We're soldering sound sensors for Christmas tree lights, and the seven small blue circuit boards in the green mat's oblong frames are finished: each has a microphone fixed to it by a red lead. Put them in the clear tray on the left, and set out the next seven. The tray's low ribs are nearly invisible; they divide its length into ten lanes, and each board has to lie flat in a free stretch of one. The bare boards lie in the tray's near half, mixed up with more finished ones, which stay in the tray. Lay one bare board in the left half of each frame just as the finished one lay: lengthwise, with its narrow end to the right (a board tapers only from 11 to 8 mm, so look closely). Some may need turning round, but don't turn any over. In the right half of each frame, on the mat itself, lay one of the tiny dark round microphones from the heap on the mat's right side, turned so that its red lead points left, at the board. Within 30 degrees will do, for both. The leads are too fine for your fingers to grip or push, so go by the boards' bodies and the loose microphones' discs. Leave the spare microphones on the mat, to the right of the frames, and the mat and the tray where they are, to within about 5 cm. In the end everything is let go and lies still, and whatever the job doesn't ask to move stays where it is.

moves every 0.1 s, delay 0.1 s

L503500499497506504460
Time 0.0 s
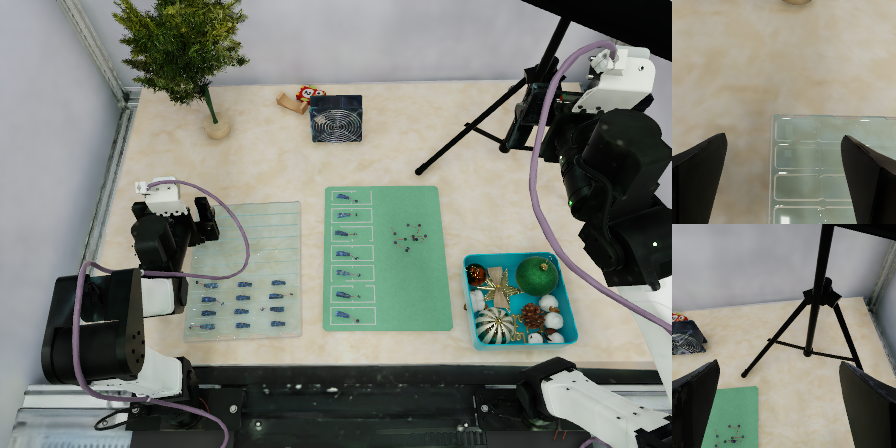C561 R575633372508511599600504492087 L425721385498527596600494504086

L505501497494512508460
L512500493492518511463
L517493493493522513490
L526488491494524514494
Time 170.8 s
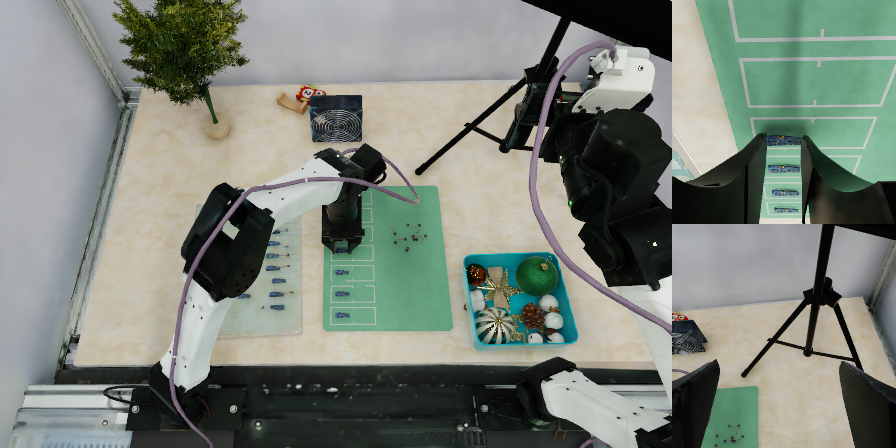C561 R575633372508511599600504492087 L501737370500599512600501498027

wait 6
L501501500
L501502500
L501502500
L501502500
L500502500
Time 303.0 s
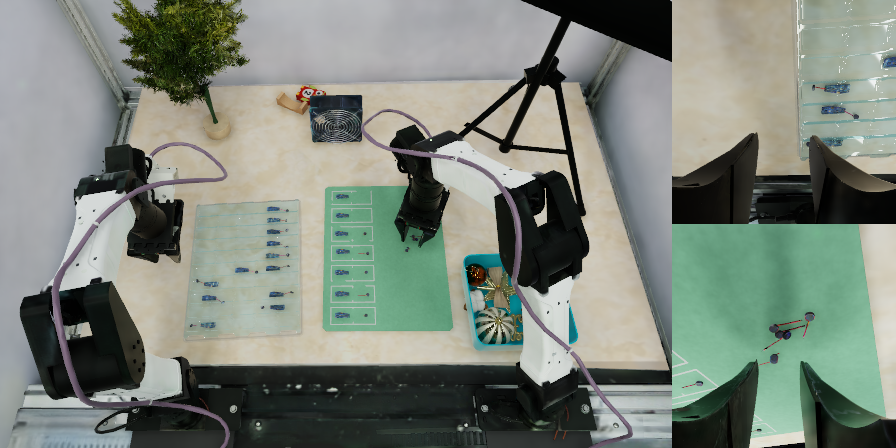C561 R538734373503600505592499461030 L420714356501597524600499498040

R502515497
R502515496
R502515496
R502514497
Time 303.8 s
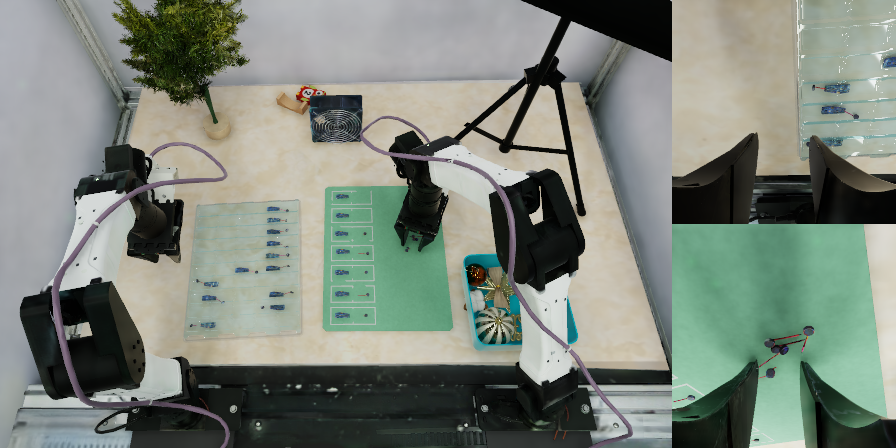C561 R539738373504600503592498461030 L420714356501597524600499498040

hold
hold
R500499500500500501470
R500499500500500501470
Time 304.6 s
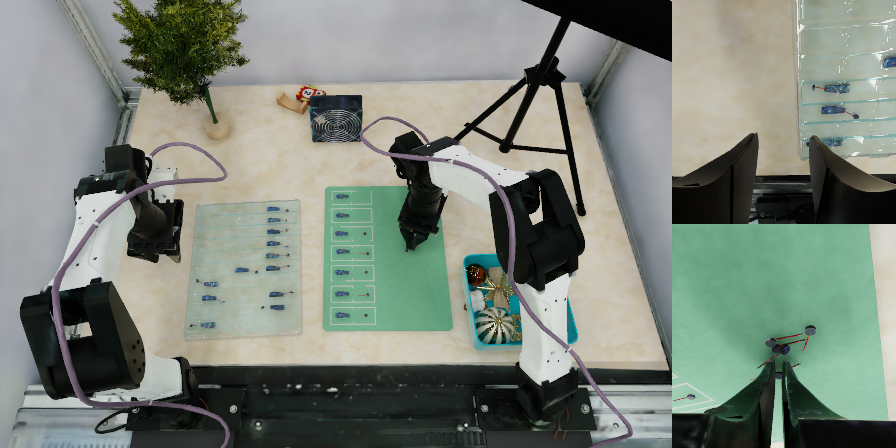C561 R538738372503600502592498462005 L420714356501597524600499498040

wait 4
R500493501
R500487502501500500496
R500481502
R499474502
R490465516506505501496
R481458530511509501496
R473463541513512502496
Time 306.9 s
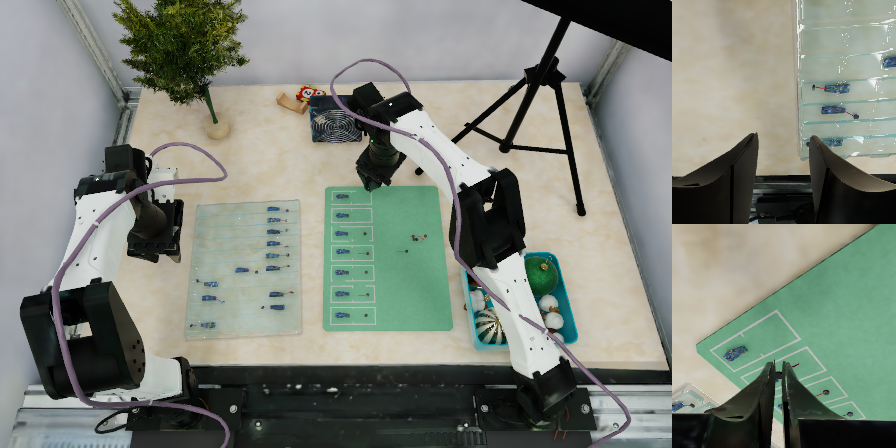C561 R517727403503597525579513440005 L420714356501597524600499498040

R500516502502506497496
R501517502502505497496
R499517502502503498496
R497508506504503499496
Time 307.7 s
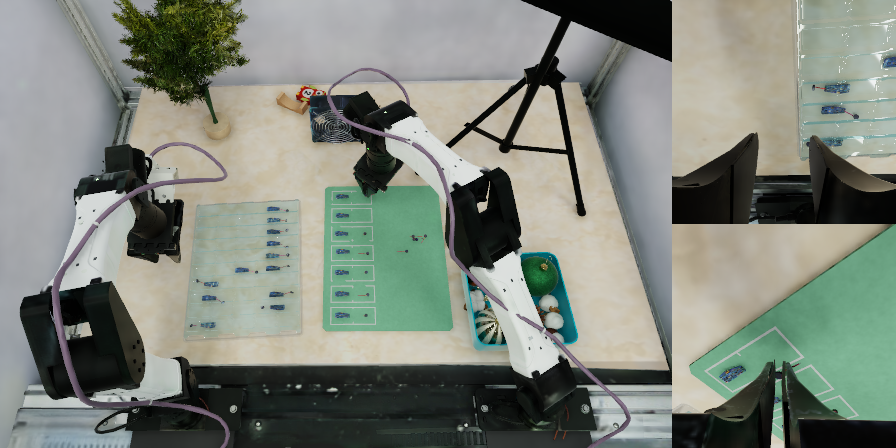C561 R517734402505597524577512437005 L420714356501597524600499498040

R498505505503503499496
R497501506504503499496
R498501506504503499496
R498501505503503499496
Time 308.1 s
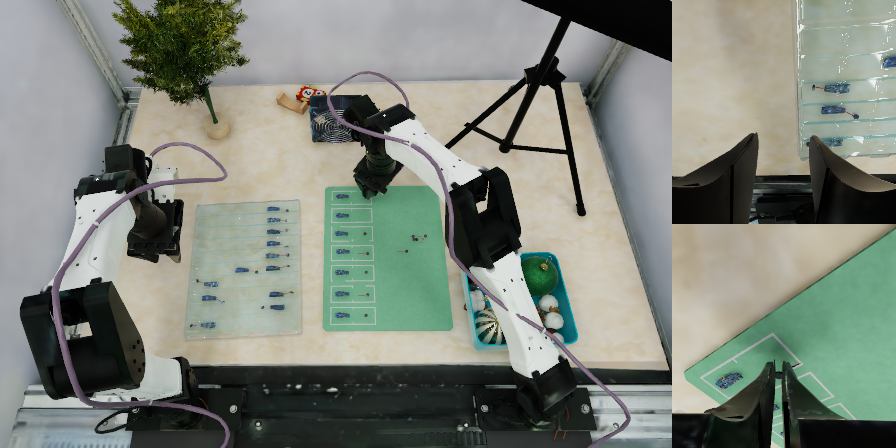C561 R517735402505597525577512437005 L420714356501597524600499498040

R499501504503503498496
R499500504503503498496
R499500504503503498496
R498500503503502499496
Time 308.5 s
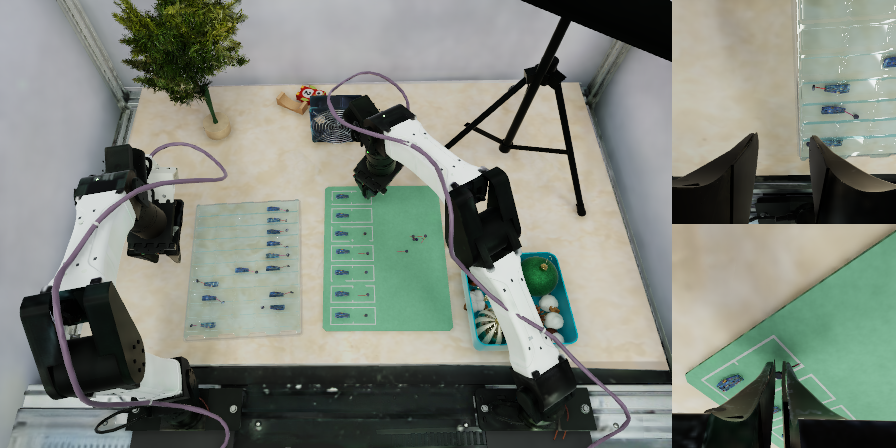C561 R517736403506597525576512436005 L420714356501597524600499498040

R498500502
R498500502
hold
hold
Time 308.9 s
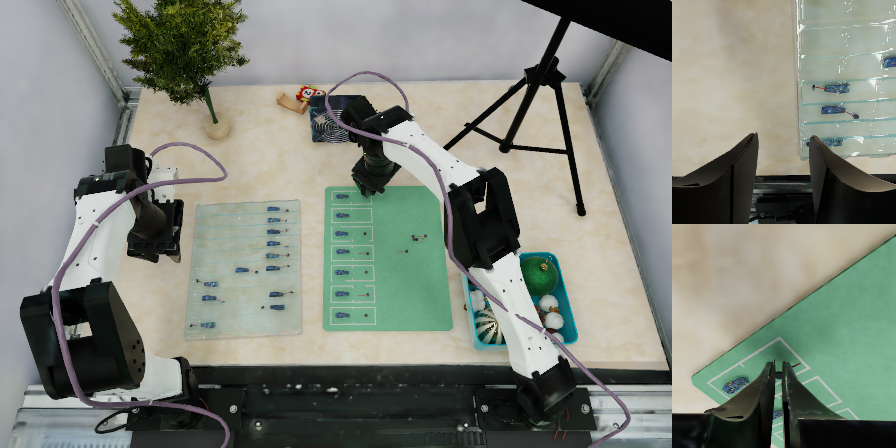C561 R517736404507596528575513436005 L420714356501597524600499498040

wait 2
R501502499
R501504499
R501505499
R501504500
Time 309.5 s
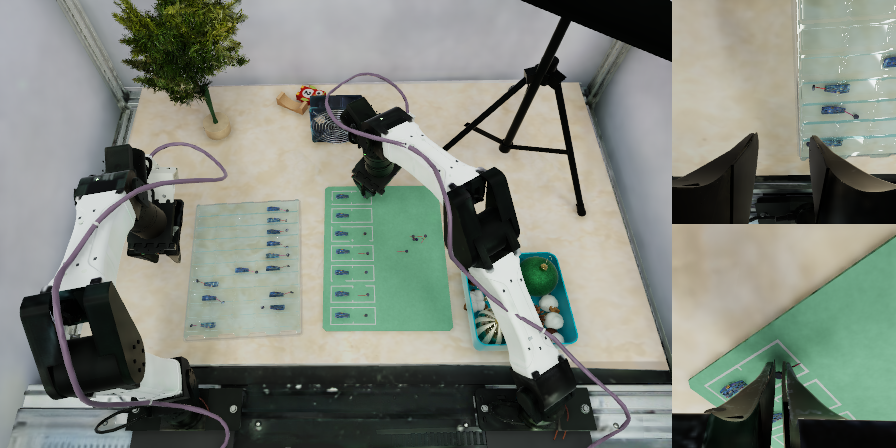C561 R517737403507596527575513435005 L420714356501597524600499498040

hold
hold
R500500500500500500514
R501500500500500500510
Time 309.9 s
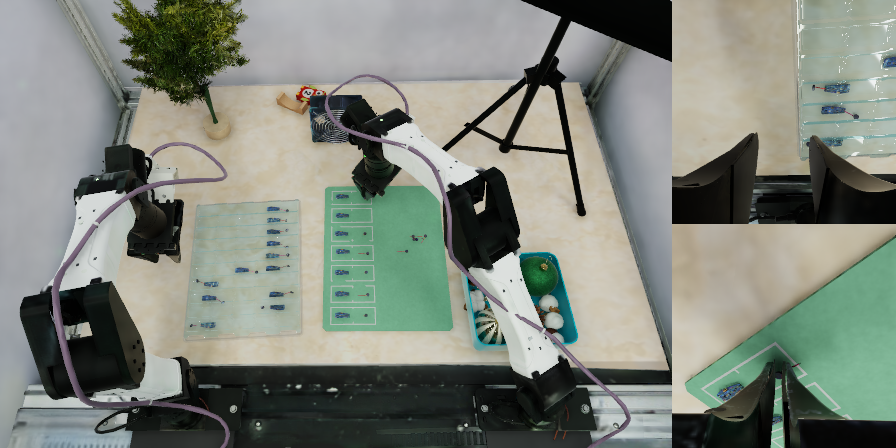C561 R517737403507596527575512435005 L420714356501597524600499498040

R501500500500500500508
R504501497
R504501497
R503501497
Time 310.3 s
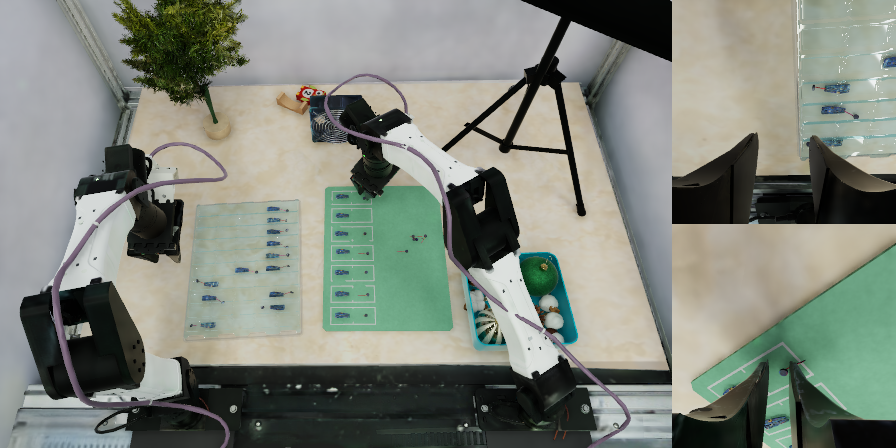C561 R516737404507596529575514436014 L420714356501597524600499498040

R502494498
R502487498499500500500
R502480499
R500473500
R499467500500491500500
R497464503500484500500
R499473500499477499500
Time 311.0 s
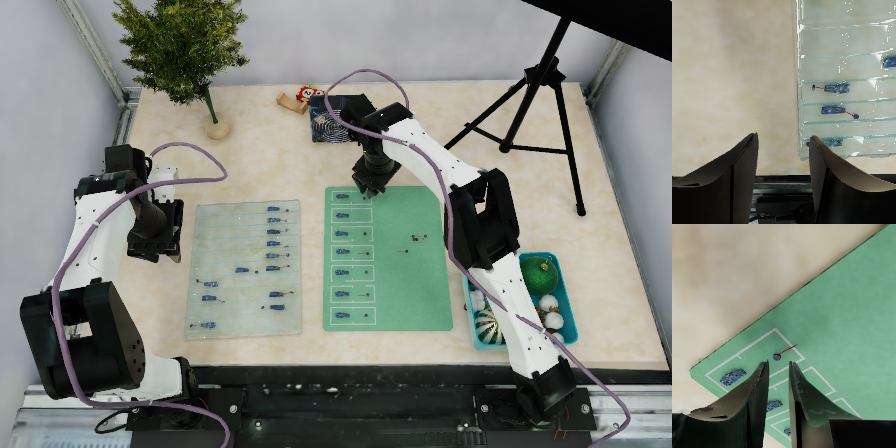C561 R517733403508596527577511437014 L420714356501597524600499498040

R499482497498472499500
R502495490495470497500
R503497488495469498500
R504496485495469498500
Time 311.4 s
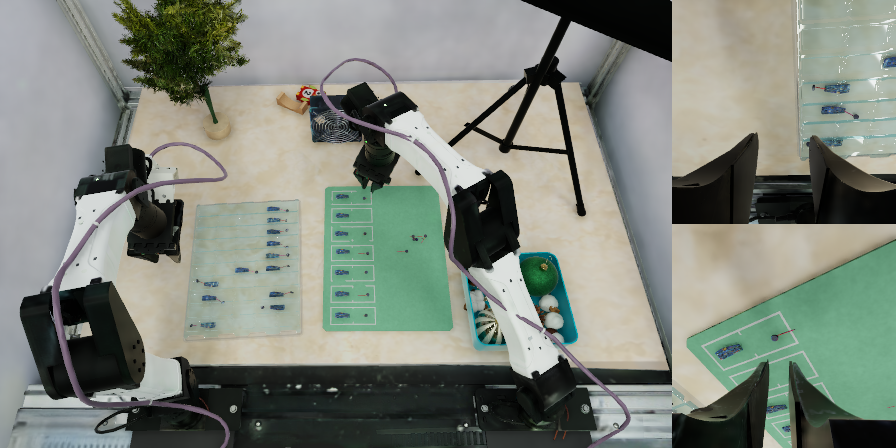C561 R518728402505596526589508455014 L420714356501597524600499498040

R504494483496468499500
R504486483498468501500
R503476486501468503500
R503471486503468505500
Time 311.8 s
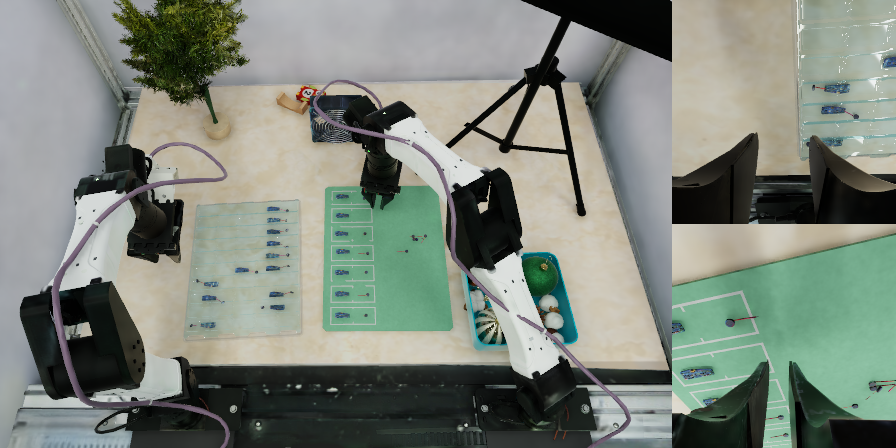C561 R522733394505599516598498481014 L420714356501597524600499498040

R503472486503469505500
R504477482502469504500
R504481480502468504500
R505485479502468504500
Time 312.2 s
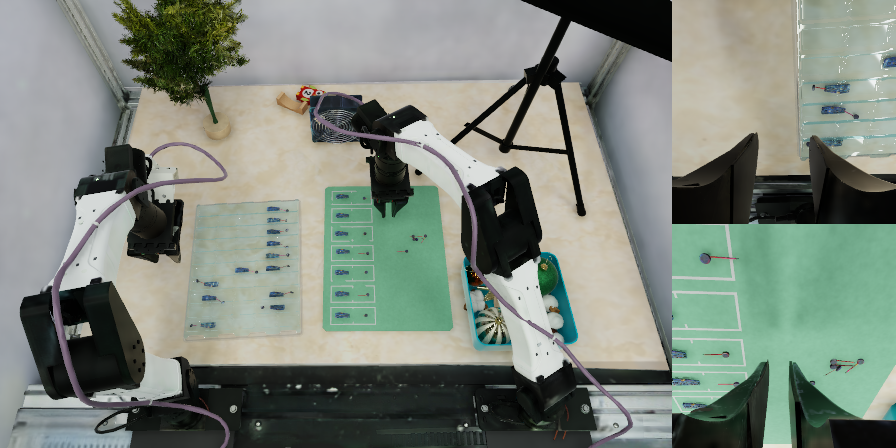C561 R527729386502599513600497508014 L420714356501597524600499498040

R504485480502468504500
R500485484502468505500
R498486486502468505500
R496488487501467505500
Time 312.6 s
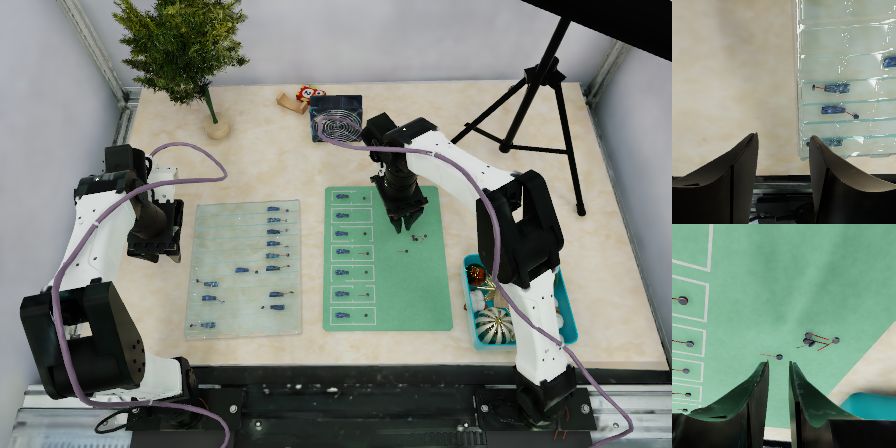C561 R532729377501600509594496534014 L420714356501597524600499498040

R496489487501467504500
R494488490501467504500
R494488491500468504500
R492488494500468504500
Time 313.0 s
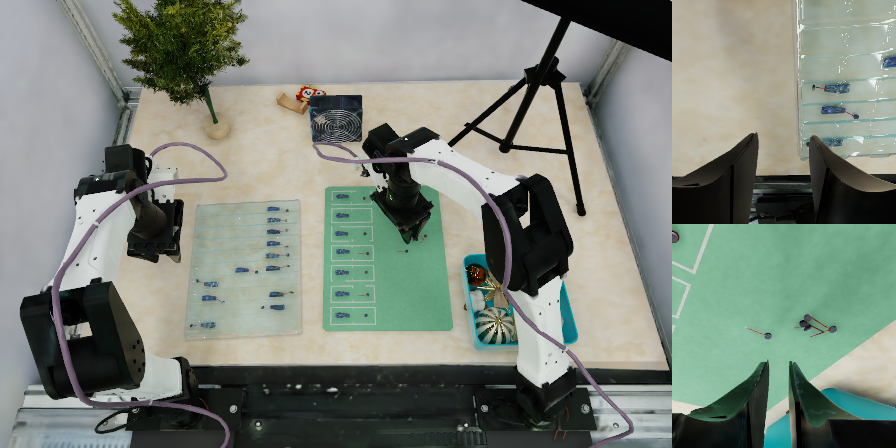C561 R535729372501600506581496558014 L420714356501597524600499498040

R493489494499468504500
R493492495498468503500
R493494495497467502500
R492498497498475503500
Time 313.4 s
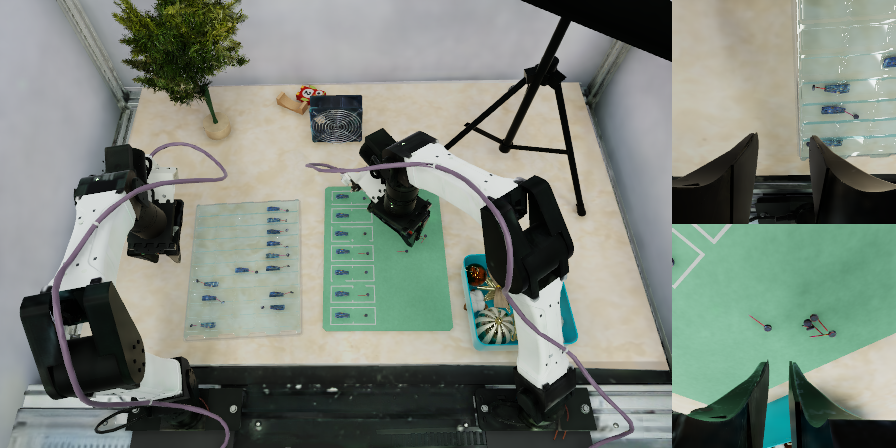C561 R536730371501600503563497578014 L420714356501597524600499498040

R491502498499483504500
R491505498499490504500
R490505500500494505500
R488505503501496506500
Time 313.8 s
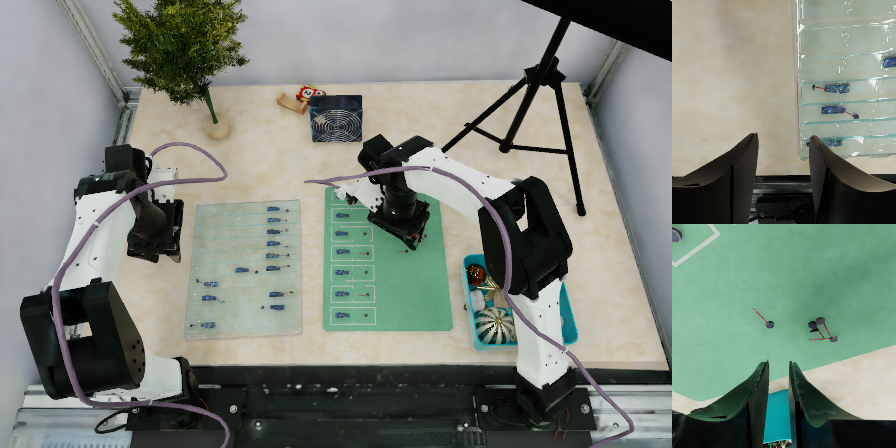C561 R537731369502600501551498586014 L420714356501597524600499498040

R487506503501496506500
R487506503501497506500
R487504503500497505500
R488502503500497505500
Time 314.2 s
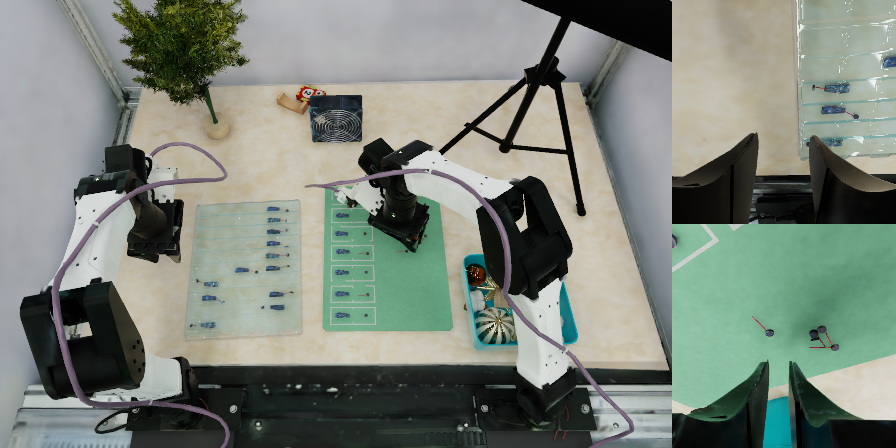C561 R537733369501600502550498587014 L420714356501597524600499498040

R488501503500497505500
R488501502500497505500
R488501502500497505500
R488501501499497505500
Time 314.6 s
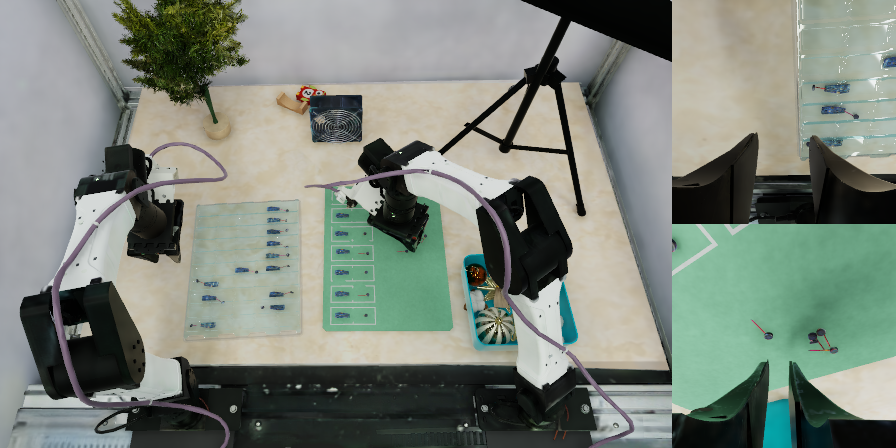C561 R536733370501600502550498587014 L420714356501597524600499498040

R490500501499498504500
R492500501500498503500
R494500502
R496500503
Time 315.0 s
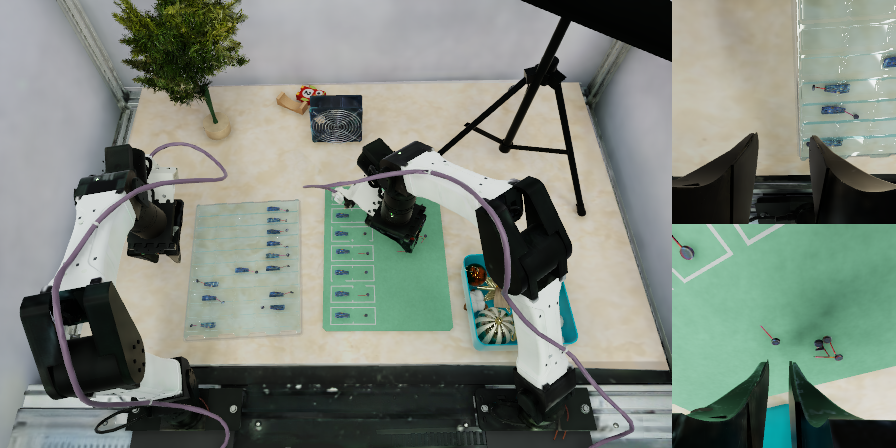C561 R535734369498600501548500588014 L420714356501597524600499498040

R498500503
R499499503
R499498503
R499497503
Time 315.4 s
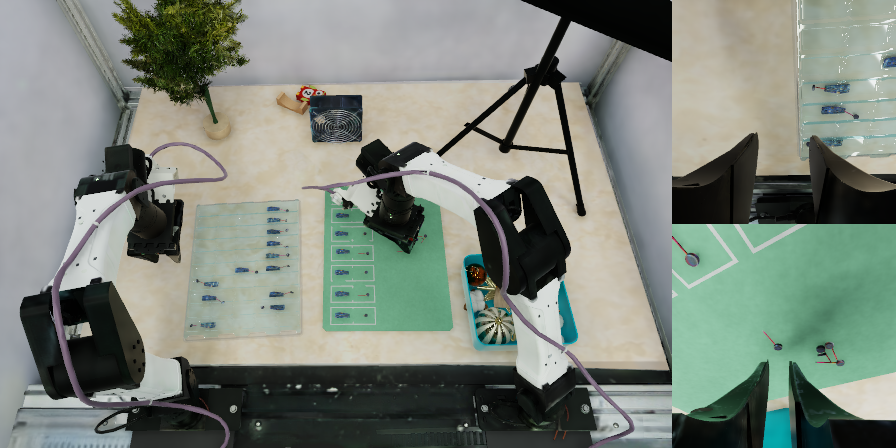C561 R534734369497600501547501588014 L420714356501597524600499498040

R500498502
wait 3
R500503500500499500500
R498505499500497500500
R497508499500496500500
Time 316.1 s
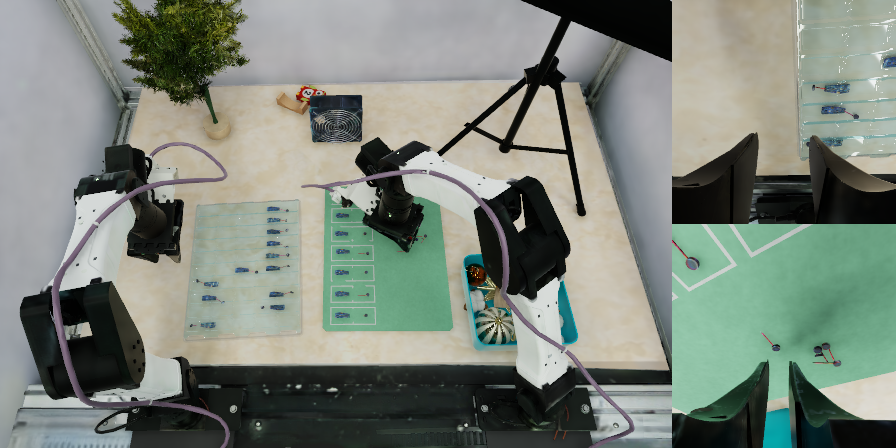C561 R533734370496600502547500588014 L420714356501597524600499498040

R498510499499496499500
R499512498
R500512497
R501510498
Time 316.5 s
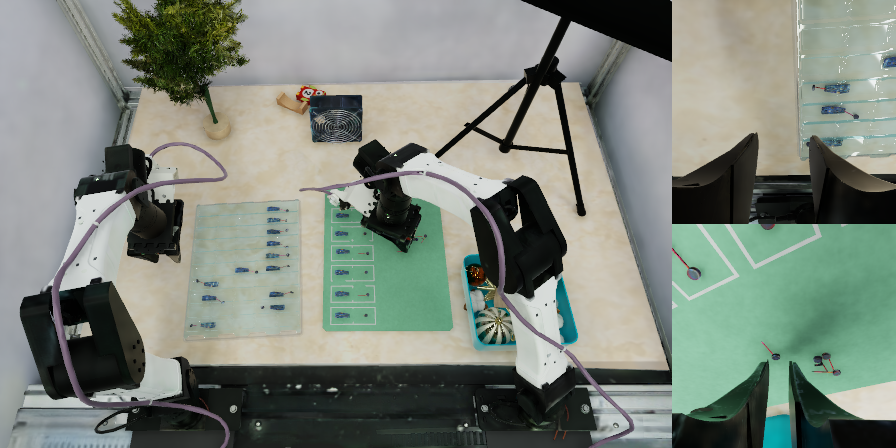C561 R533736370497600502545500589014 L420714356501597524600499498040

R501508498
R501508497
R502508495
R503507495
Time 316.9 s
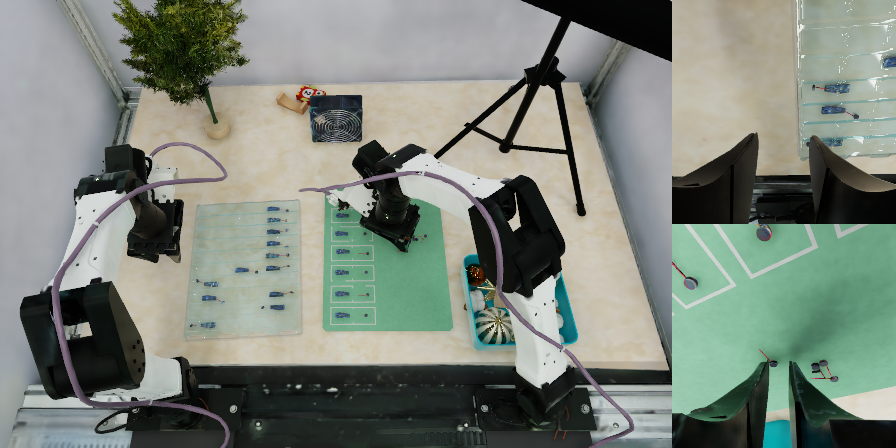C561 R532736371496600502545500590014 L420714356501597524600499498040

R503507494
R503506494
R503506494
R503506494
R503506495
R503504496
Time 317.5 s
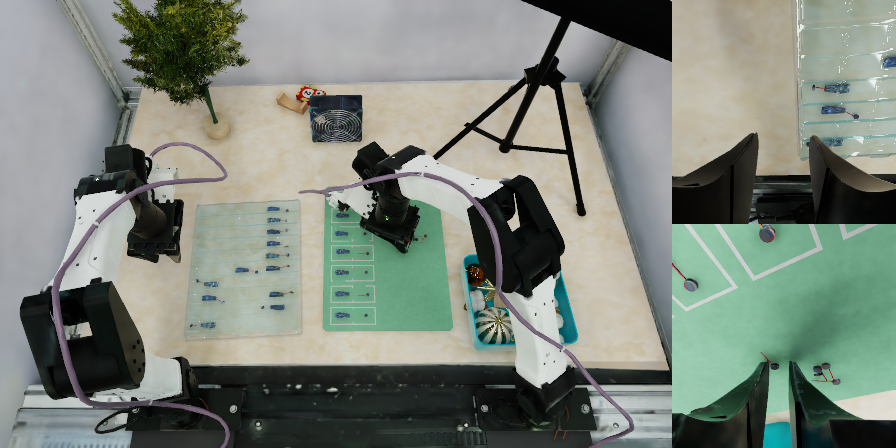C561 R532737371496600502544500590014 L420714356501597524600499498040

R502502498
hold
hold
hold
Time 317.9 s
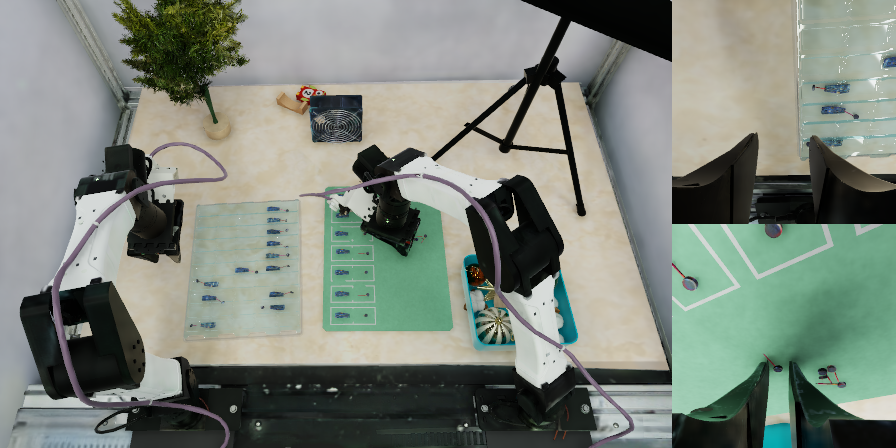C561 R533738370497600501544501590014 L420714356501597524600499498040

R500499501501501500486
R500499501501501500486
R500499499500501501492
hold
